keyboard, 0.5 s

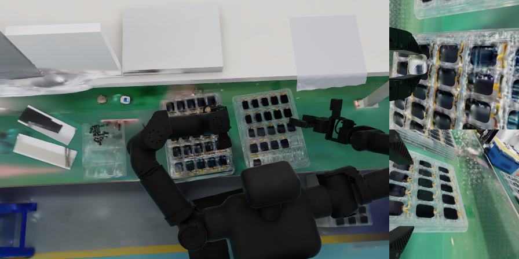R 451 1427 460, -66 62 41, 75 59 31, 108. L 67 1394 449, -10 91 39, -97 0 -26, 39. Camera 1492, 0 96 27, 100 0 0

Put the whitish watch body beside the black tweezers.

L> a41 f3 w5 k1 q9 x12
